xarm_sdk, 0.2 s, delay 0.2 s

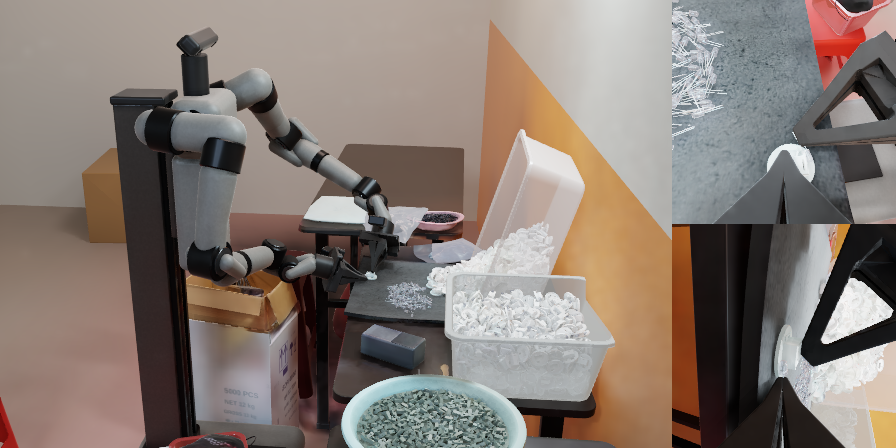R 369 64 21, 92 21 -33, 32 7 95, 0. L 394 90 35, -17 -77 -62, -98 17 5, 0. Camera 471 -1757 830, -9 94 -34, 100 9 0
right.set_servo_cartesian([369.2, 63.7, 20.8, 109.0, -0.1, 102.9])
right.set_gripper_position(0)
left.set_servo_cartesian([393.7, 90.4, 34.9, 175.4, -51.8, -96.3])
left.set_gripper_position(0)

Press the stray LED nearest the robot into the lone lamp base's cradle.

right.set_servo_cartesian([366.3, 62.8, 26.1, 109.4, -0.3, 103.0])
right.set_gripper_position(82)
left.set_servo_cartesian([392.2, 92.3, 32.5, 174.2, -51.0, -95.0])
